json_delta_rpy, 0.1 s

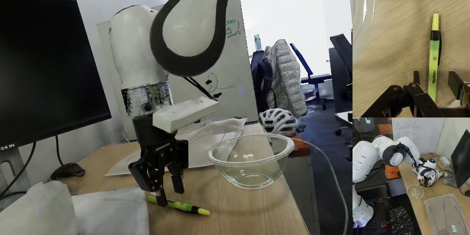R 630 167 27, 0 0 -100, 45 89 -1, 46. Camera 463 574 245, 28 -95 -16, -95 -25 -21

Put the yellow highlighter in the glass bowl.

{"arm": {"position": {"x": 0.1, "y": 0.0, "z": -2.7}, "grip": 0.52}}
